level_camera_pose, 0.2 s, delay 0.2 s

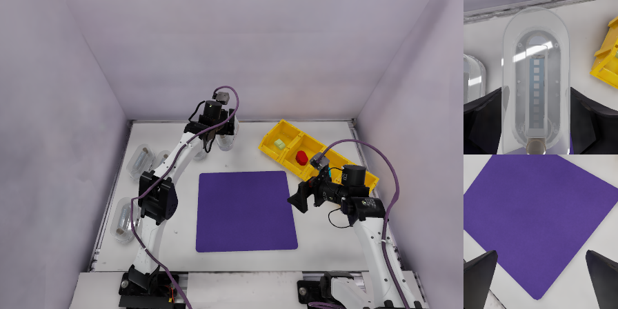R 217 763 350, -65 53 55, 73 24 63, 94. L -35 801 663, 31 57 76, 95 -16 -27, 61. Camera 989, -1 84 55, 100 1 0
R554691337435553555573524563094 L491700416531557576595484473061

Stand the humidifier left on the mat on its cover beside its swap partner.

R562691328445559559573501568095 L486719414521567571596500471020
